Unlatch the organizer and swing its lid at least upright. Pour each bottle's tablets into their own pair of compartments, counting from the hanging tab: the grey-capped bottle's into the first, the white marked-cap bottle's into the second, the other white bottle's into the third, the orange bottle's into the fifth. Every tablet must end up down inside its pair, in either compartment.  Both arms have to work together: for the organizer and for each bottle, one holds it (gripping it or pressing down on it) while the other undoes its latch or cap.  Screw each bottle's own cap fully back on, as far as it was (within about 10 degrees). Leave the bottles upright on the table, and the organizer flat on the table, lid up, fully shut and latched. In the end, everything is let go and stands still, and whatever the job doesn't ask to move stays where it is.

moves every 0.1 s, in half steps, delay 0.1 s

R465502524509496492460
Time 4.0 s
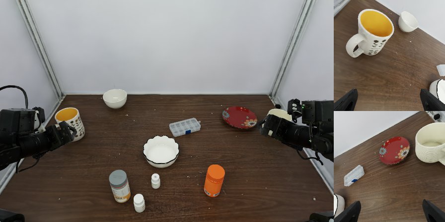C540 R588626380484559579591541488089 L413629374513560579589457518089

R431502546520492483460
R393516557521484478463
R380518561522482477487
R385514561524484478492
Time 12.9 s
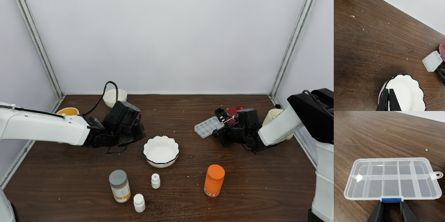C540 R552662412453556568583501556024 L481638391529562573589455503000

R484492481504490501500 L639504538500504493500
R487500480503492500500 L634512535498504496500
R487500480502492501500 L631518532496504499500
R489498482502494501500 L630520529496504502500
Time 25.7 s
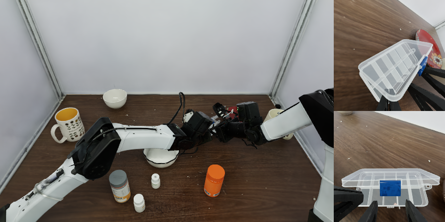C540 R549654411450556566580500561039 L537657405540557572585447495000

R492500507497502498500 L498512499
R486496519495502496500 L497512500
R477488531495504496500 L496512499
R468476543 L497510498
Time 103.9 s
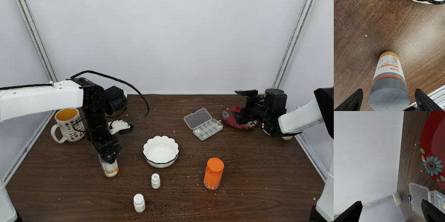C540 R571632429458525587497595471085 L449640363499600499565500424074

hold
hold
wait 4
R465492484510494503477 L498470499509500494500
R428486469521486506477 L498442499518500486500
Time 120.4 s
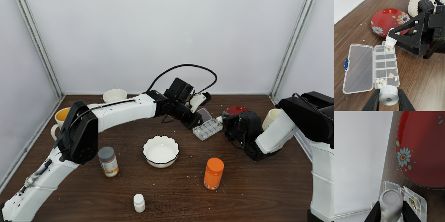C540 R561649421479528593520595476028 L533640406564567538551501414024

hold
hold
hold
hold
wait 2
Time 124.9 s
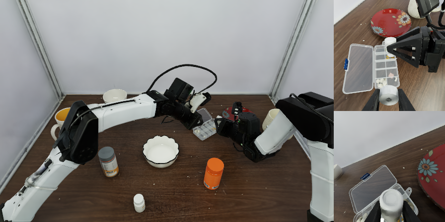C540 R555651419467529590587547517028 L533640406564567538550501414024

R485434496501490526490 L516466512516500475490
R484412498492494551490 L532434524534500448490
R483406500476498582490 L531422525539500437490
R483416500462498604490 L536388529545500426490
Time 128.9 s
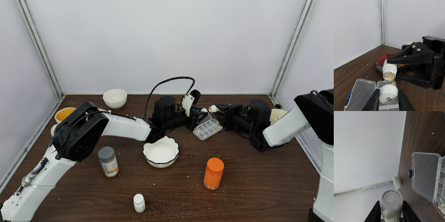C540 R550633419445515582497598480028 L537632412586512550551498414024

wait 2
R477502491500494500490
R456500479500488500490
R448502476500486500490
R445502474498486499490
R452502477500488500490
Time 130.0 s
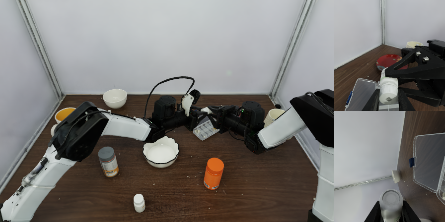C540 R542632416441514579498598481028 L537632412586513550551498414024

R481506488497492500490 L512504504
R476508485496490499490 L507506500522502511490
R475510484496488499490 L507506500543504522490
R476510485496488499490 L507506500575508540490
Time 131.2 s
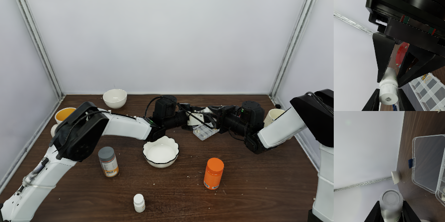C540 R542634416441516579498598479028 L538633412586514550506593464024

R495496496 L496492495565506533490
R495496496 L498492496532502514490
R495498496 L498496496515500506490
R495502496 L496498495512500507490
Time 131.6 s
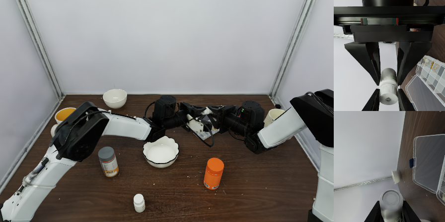C540 R542633416441515579498598480028 L538632413586512550497598480024

R495502496 L498498493514500508490
R495502496 L496498495514500508490
R495502496 L496498495514500508490
R495502496 L496500495514500508490
R495502496 L496498495512500507490
R497502498 L498498496512500507490
L497500498512500507490
L498498499512500507490
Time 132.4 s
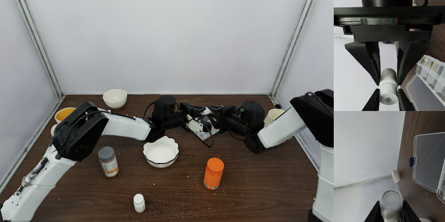C540 R541633415439515578498598480028 L537632412586512550497598481024

L499500502511500506490
L499500502508500503490
hold
hold
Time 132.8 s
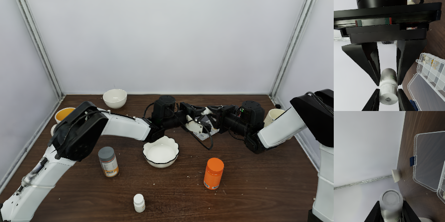C540 R541633415439515578498598480028 L537632412586512550494599487024

hold
hold
hold
R502502501500502500536
R503502500500502500536
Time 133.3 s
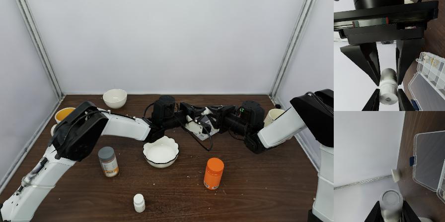C540 R541633415439515578498598479028 L537632412586512550493599488024

R503502500500502500533
R522492517506512499500 L502500501491500496490
R539488529508520499500 L502502501491500496490
R537488527508520499500 L501502498491500496490
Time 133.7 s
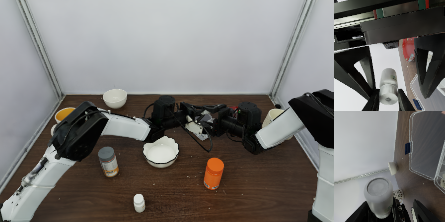C540 R536635411432518571500597475062 L537632412586511550492599491024

R531488523508516499500 L503502500491500496490
R549488529508520499500 L478516523488494503490
R562490534507520500500 L454532548486486509490
R568494533506520499500 L422530514477486525490
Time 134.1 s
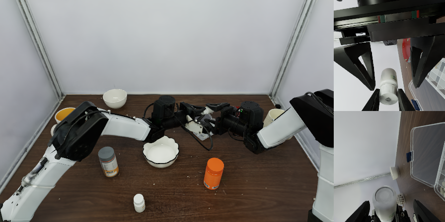C540 R542633415439516577498597478062 L536633413585513551493599486024

R566496529503518500500 L393524480469486539490
R544500518501512498500 L379508428461490549490
R529502511501508498500 L386470395463494550490
R512502504 L391464382466498549490
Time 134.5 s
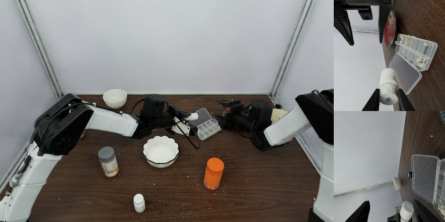C540 R552633420446515583496598479062 L518635409576537553477592469024

R504502501 L389492371461498556490
L385532363456500562490
L379558361453500567490
L373566359451500566490
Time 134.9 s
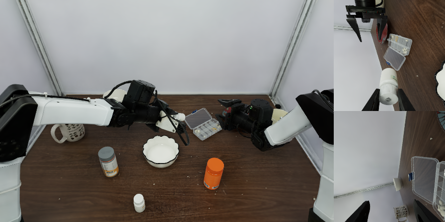C540 R552633420446515583496598479062 L504626392566558548461581456024

L371560359451500566490
L371556359452500564490
L372552357453500563490
R501504498 L372558357452498561490
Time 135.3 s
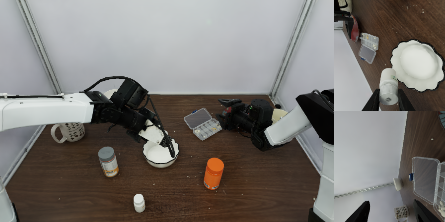C540 R552632420446515583496598480062 L489628375549579536445560443024

R501504498 L369562358452498561490
R501504498 L376564365454498558490
R500504497 L384566371457498555490
R500504497 L405596397455498557490
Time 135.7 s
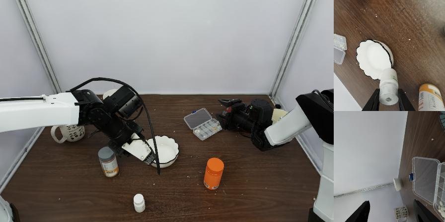C540 R552632420446515583496598480062 L475633358530593521435536433024

R500504497 L422624420456500559490
R501504498 L445606447464500548490
R501504498 L455584459473502537490
R501504498 L463544465482502524490
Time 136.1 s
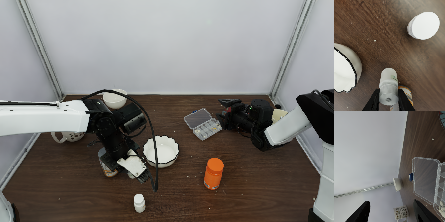C540 R552632420446515583496598480062 L469646351512599508432514428024

R498504499 L471520471488504516490
L473518473488504516490
L473518473488504516490
L475524474488504516490
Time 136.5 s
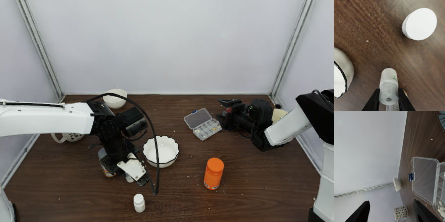C540 R552633420446515583496598480062 L468647350510599506432512428024

L478530479488504516490
L482534484489502514490
L487536490490502513490
L489534492492502511490
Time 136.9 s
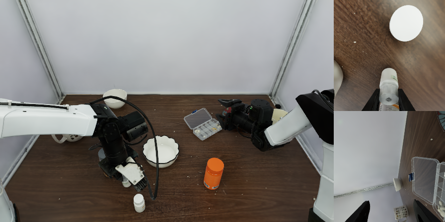C540 R552633420446515583496598480062 L466650348505600502431505428024

L490532493492502511490
L492524494494502508490
L494518495495502506490
L497510498
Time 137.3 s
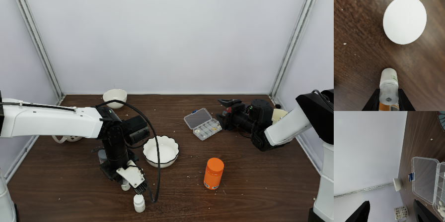C540 R552633420446515583496598480062 L465653348502600500431501428024

L497508498
L497508498498502503526
L497508498498502503526
L497508498498502503524
L497506498
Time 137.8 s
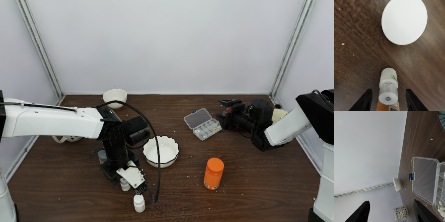C540 R552633420446515583496598480062 L465653348501600499431500428049

hold
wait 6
R484498488500494500500 L503472502506500492500
R468494476500490500500 L506444505513500482500
R469496477500490500500 L510416507518500476500
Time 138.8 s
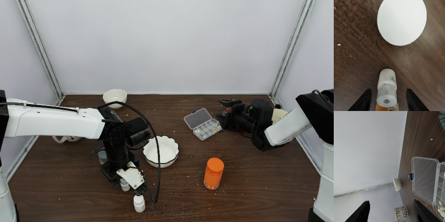C540 R552633420446515583496598480062 L465653347501600499430500428049

R473496480500490500500 L511394508523500469500
R484492485500494500500 L532404484520512473500
R490490490 L552424457516522479500
R490490490 L576448427511534486500
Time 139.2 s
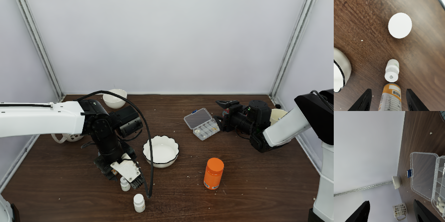C540 R550634419445516582497598479062 L467641345512599507428514432049

R490488490 L592458416507538488500
R490486490 L574486438504528495500
R493486492 L553516462499518504500
R495490496 L529534484497506510500
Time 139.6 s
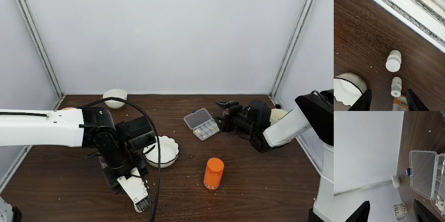C540 R549633418444516581497598479062 L479639331515599505416516449049

R498496499 L520532497497502510500
L518508503
L519490504
L518484506503498492500
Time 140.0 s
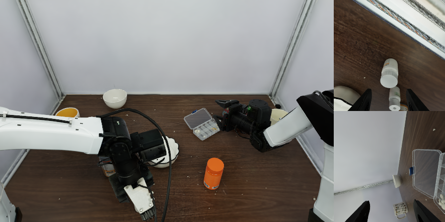C540 R549632418444515581497598479062 L479645331508600503414508449049

L515484506503498492500
L515486506503498492500
L515486506502498494500
L514486505502498494500
L512488504504498495500
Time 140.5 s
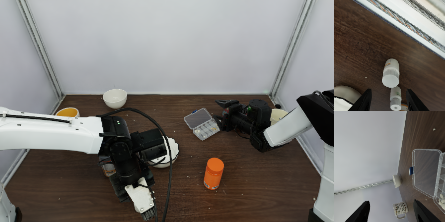C540 R549632417444515581497598479062 L480644331509600503414509449049

L504496501
hold
hold
hold
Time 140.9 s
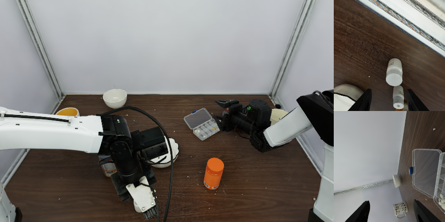C540 R549632417444515581497598479062 L481643331510599504414511450049

hold
L497518500496498505500
L494536498494500511500
L491554498492500517500
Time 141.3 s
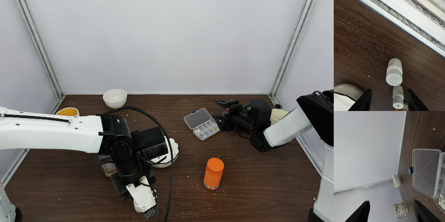C540 R549632417444515581497598479062 L481643331509599504415510449049

L488570496491500523500
L490556497494500518500
L492534497494500511500
L496514499
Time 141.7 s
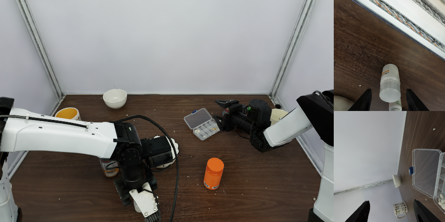C540 R549632417444515581497598479062 L480651331501600501414501449049

L496508499
L496508499
L496508499
L496508499
L496508499
L497508498498500503460
L497506498499500502460
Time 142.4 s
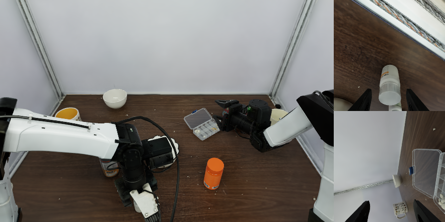C540 R549632417444515581497598479062 L479652331500600501414501449042

L498504496499500502465
L497502498499500502473
L498502499499500502473
L498502499499500502473
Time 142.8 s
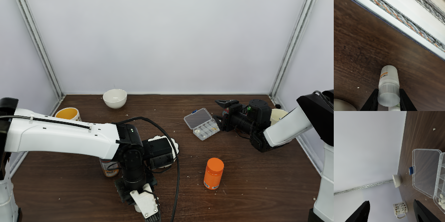C540 R549632417444515581497598479062 L479652331500600501414500449028

L504470501504500488490
L512440504509500477490
L523404522515498459490
L535370541522498444490
L542356578531494431490
L541360605535492426490
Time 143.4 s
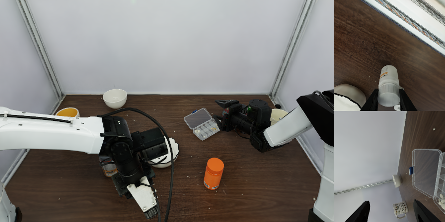C540 R549632417444515581497598479062 L482639335519598508417520448027

L545378628539492427490
L552388638542494427490
L567396642545496426490
L574396645548496426490
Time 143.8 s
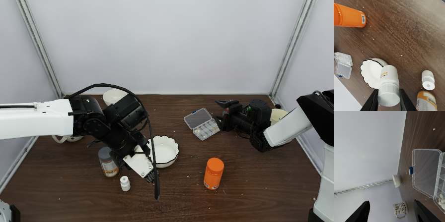C540 R549632417444515581497598479062 L485628351541588523430547446028

L581400645548498426490
L586402646549496427490
L591422645548496431490
L591438642546496435490
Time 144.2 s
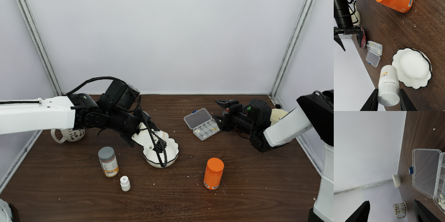C540 R549632417444515581497598479062 L494621375564565541453575453028

L591444640544496438490
L589442638544494438490
L589436638544492438490
L595424638543492435490
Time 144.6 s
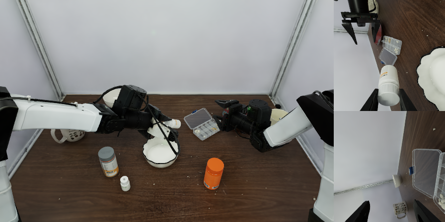C540 R549632417444515581497598479062 L505629394572549550468586461028

R475502487500494500500 L595420638543490435490
R449502475500486500500 L591424635542490437490
R435500467500484500500 L580446594534492448490
R434498468502484501500 L568468553527494457490
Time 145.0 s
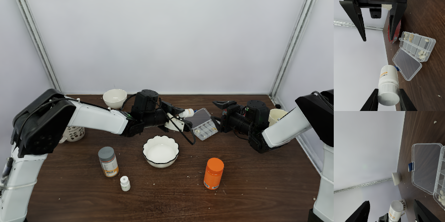C540 R545632415441516579498598479062 L517633410577531557485594469028

R454498478502488501500 L547468520519496467490
R471498486500492500500 L538454513517496470490
R486498495 L530432510517496473490
R494498498 L522420511519496474490
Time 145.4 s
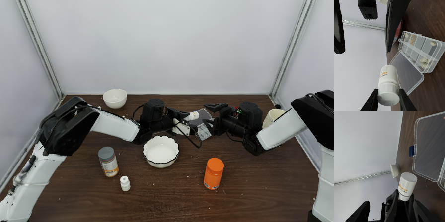C540 R537632411435516574500598479062 L523642414578525557491595471028

L513416512518494476490
L510422513516494479490
R497496500 L509428512514494481490
L510430510514496481490
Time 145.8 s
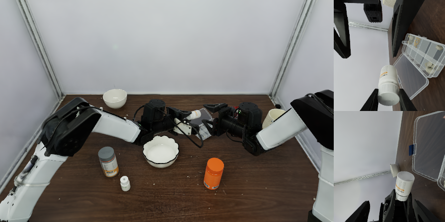C540 R537633411435516574500598478062 L524639414578521558494596473028

R499496502 L510434510513496482490
R499496502 L506448505510498487490
R499496502 L503468502506498492490
R499496502 L500484500
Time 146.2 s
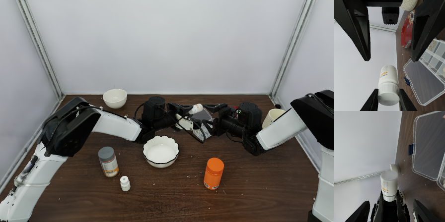C540 R536633411435516574500598478062 L525633415579513560501597478028

R499496502 L498490499
R499496502 L498494499
R499496502 L498496499
R499496502 L498496499
R499496502 L498496499
R499496502 L500496497
R500496503
R500496503
R500496503
R500496503
R500496503
R500496503
R505498506 L517498478502506501490
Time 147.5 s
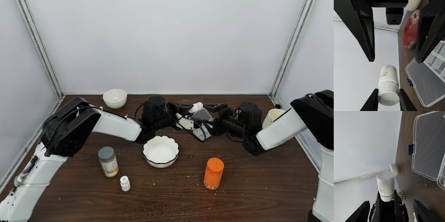C540 R536633411435516574500598478062 L525632416579512561502598478028

R511498508502504501500 L534500458502510501490
R511498508 L545504443500512503490
R511498508 L547506440500514503490
R510498507 L535506456500510503490
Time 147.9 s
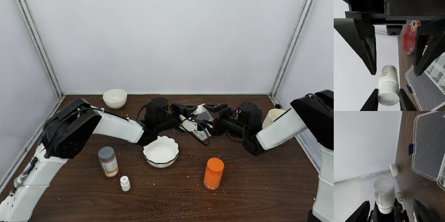C540 R536633411435516574500598478062 L532631408582511556501598479028

R510498507 L519508474500506503490
R508498506 L506508492
R505498506 L500508500
R504500505 L499508502
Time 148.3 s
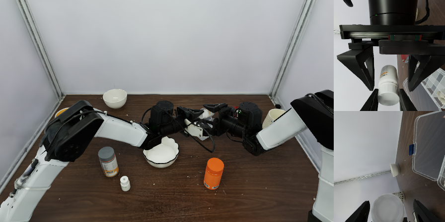C540 R537632411435516574500598479062 L534631405583511554501598479028

L499508502
L499508502
L499508502
R500502500498500499460 L499506502
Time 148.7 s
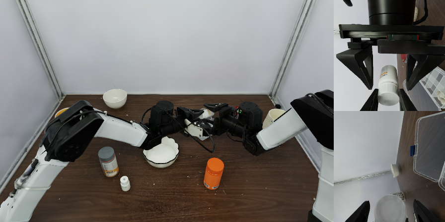C540 R537632411435515574499598479062 L534631405583511554501598478028

R500502500500500500460 L499506502
R500500500500500500460 L499504502
R498502499498500499470
R500502500498500499470
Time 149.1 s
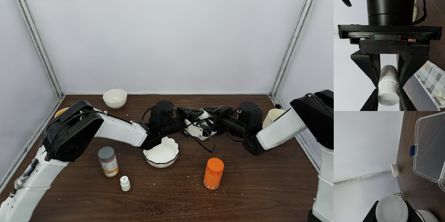C540 R537632411435515575499598479031 L534631405583512554500598478028

R498502499498500499470
L499502502467496478490
L500502500432492457490
L500502500402490437490
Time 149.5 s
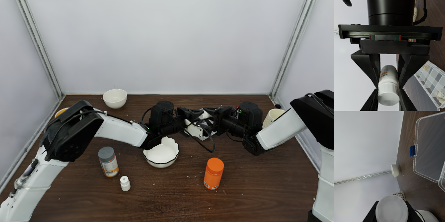C540 R537632412435515575499598479031 L534631405583512554505596471028

L500502500383488426490
R506500502 L500502500375486420490
R509500504 L500502500370486416490
R512500504500502500490 L500502500369486415490
